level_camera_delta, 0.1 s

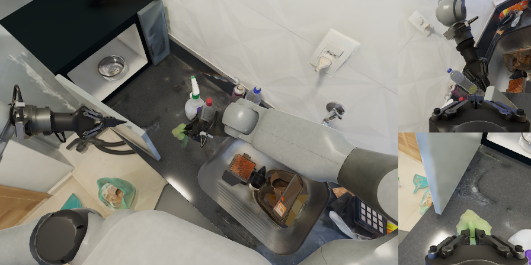R -54 745 302, -54 82 21, 20 -12 97, 11. L -214 573 261, 87 45 21, -15 63 -77, 0. Camera 935, 0 93 37, 100 0 0

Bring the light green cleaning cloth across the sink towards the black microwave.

R498511501501502503489 L500500500500500500500
